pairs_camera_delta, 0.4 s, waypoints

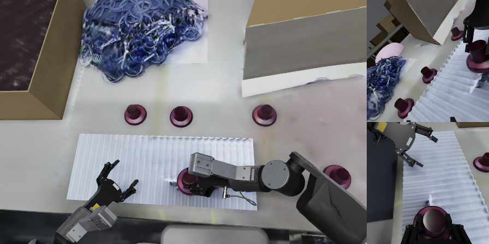R 20 150 750, -70 14 70, 19 -91 38, 41. L -162 144 780, 51 -59 62, 62 75 21, 69. Camera 860, -10 -40 -91

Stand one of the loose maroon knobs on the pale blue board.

R: position x=-26 y=+10 z=+24 rotation rx=-0.4 ry=+0.2 rz=+0.2 grip=+30 | L: position x=-16 y=-81 z=+43 rotation rx=-15.8 ry=+5.0 rz=-18.8 grip=+1
